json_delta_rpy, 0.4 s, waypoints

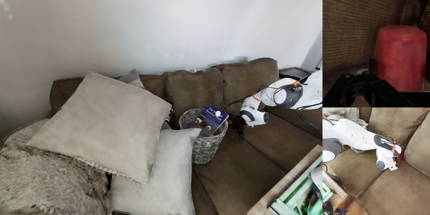R 656 -344 9, 76 -3 -65, 65 12 75, 67. Camera 69 722 832, 69 -45 -56, -51 -86 6

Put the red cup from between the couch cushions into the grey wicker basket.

{"arm": {"position": {"x": -24.2, "y": 1.4, "z": 21.3}, "rotation": {"roll": 0.1, "pitch": 0.1, "yaw": -0.2}, "grip": 0.31}}
